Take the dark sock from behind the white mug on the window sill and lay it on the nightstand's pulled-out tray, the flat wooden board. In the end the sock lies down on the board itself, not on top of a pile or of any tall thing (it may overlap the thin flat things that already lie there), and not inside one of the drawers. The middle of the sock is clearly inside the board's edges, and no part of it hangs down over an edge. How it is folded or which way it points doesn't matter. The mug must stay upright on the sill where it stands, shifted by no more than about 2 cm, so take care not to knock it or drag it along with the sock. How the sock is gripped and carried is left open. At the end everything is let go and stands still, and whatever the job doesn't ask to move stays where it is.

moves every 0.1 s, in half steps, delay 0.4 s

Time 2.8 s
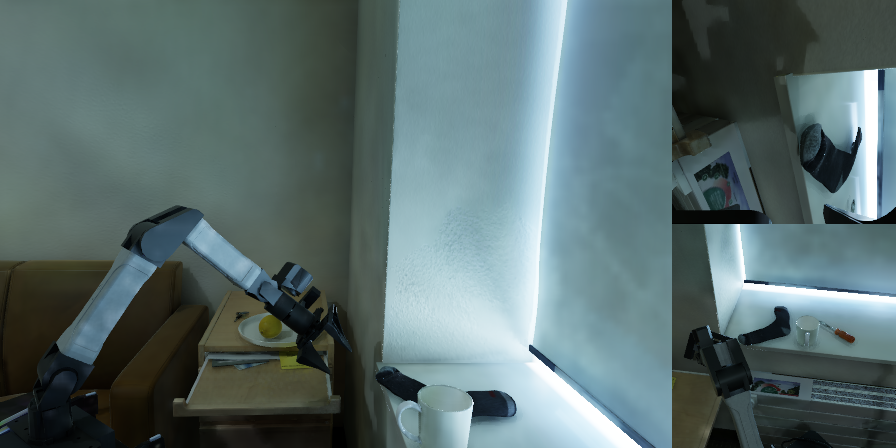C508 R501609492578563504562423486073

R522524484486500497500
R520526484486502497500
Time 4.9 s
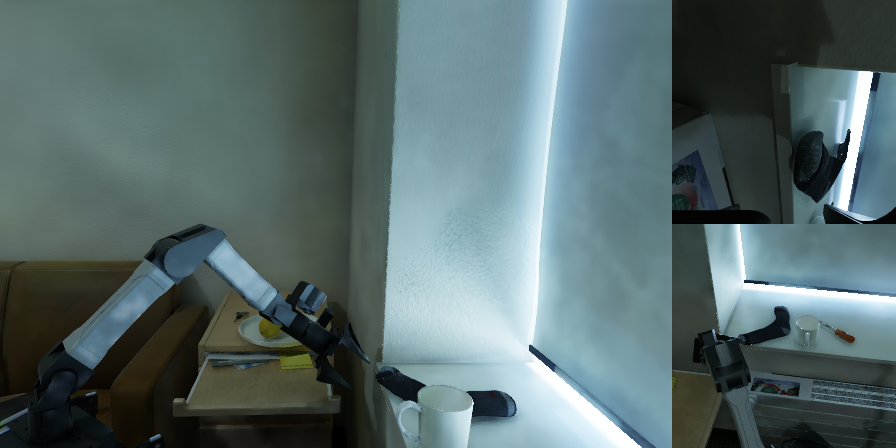C508 R512616489583556496556417499073

R555514502
R531526507
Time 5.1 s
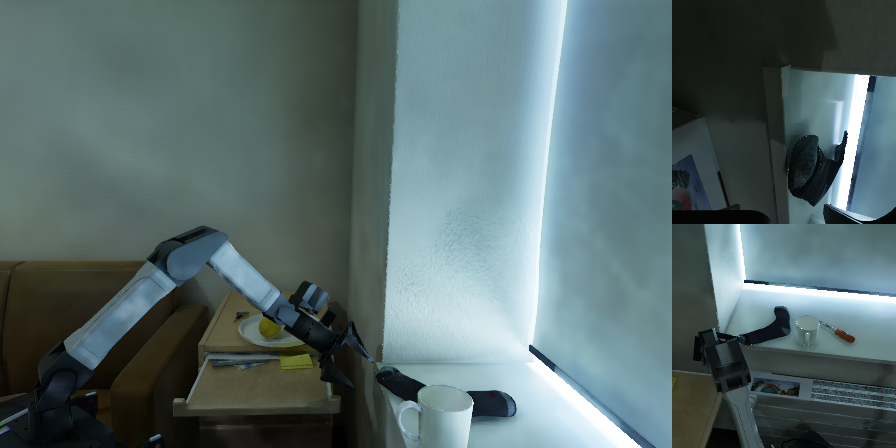C508 R515615490584554496554416498073

R512536509500494502500
R498544508499494504500
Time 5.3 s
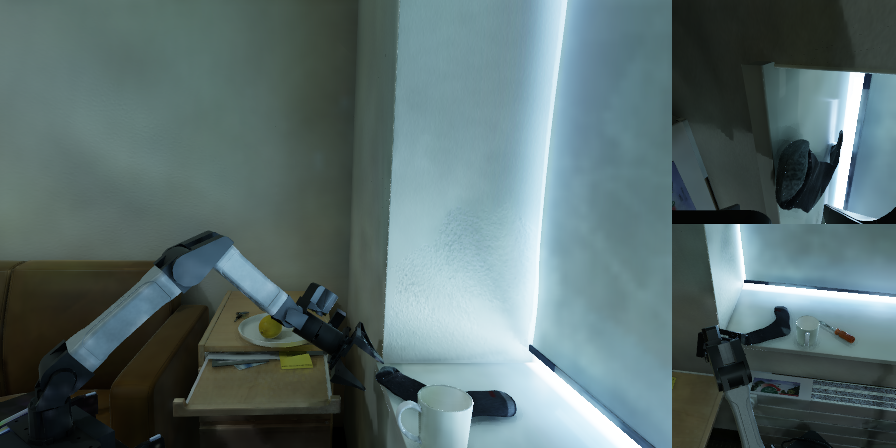C508 R521616488585552494552415498073

R496546509502494502500
R498542510
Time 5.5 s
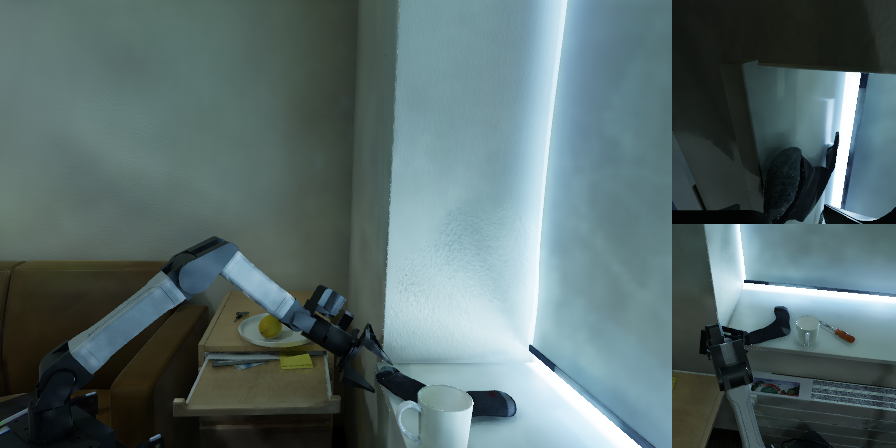C508 R525616488586551494551414497073

R498538510
R496532509
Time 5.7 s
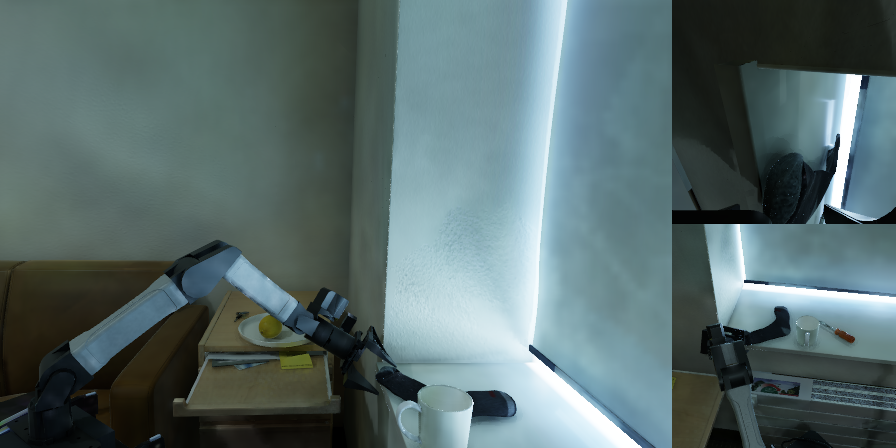C508 R526618488586551494551414498073

R496528509
R494524507
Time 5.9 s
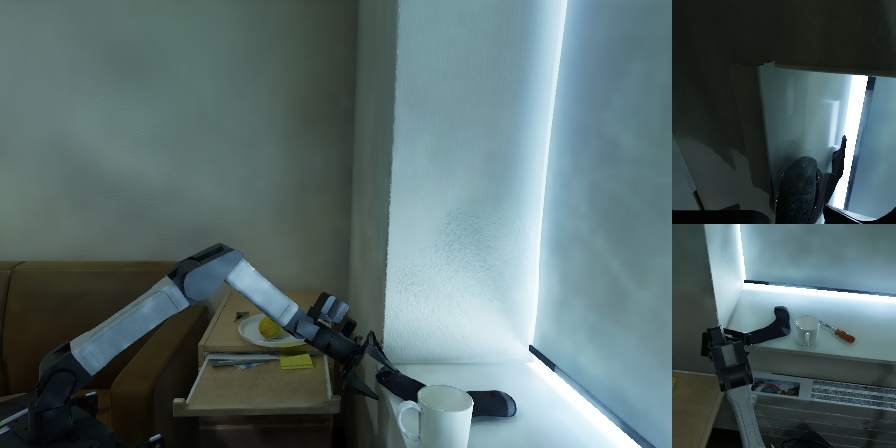C508 R526621488586551494551414499073

R494524507501496504500
R486522507501496504500
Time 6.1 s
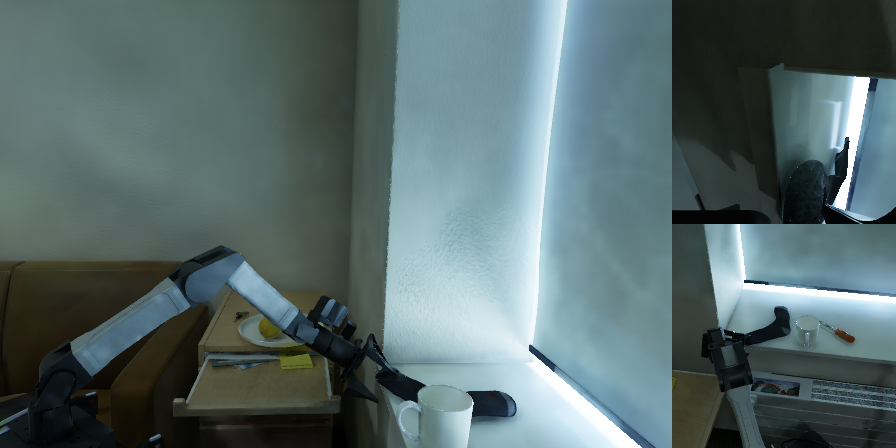C508 R526622488586550494550414498073

R477522509501496506500
R471522510501496506500
